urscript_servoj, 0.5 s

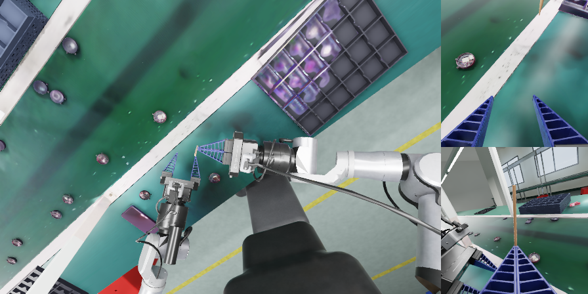R joints -35 -40 78 -100 111 26 72, 323 105 170, 49 87 4, 85 -46 -26, 2. L joints 21 60 -29 -125 10 18 66, 268 195 51, 63 -45 -64, -58 -82 0, 61. Camera 536 -40 706, -39 16 -91, -38 -93 0
servoj([-0.6078, -0.6943, 1.3611, -1.7441, 1.9387, 0.4591, 1.2595]) # right
rq_move(249) # right
servoj([0.3584, 1.0471, -0.5048, -2.1823, 0.1671, 0.3131, 1.1556]) # left
rq_move(104) # left

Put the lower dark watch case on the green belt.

rq_move(255) # right
servoj([0.4558, 1.1466, -0.5577, -2.2153, 0.1229, 0.1722, 1.2177]) # left
rq_move(103) # left
